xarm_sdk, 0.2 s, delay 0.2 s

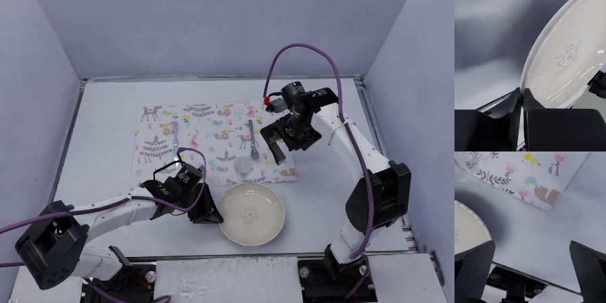R 307 -191 163, 20 12 -97, 50 -86 0, 89. L 146 22 67, 12 -62 -78, 15 -76 63, 6. Camera -164 11 949, 52 -2 -85, -3 -100 1
right.set_servo_cartesian([306.6, -191.0, 163.0, -179.7, -13.7, 30.1])
right.set_gripper_position(843)
left.set_servo_cartesian([146.2, 22.3, 67.3, 141.1, 0.1, 10.8])
left.set_gripper_position(53)

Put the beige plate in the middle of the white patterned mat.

right.set_servo_cartesian([306.5, -191.0, 163.1, -179.8, -13.8, 30.1])
right.set_gripper_position(846)
left.set_servo_cartesian([150.2, 24.9, 77.5, 141.0, 0.3, 11.6])
left.set_gripper_position(0)
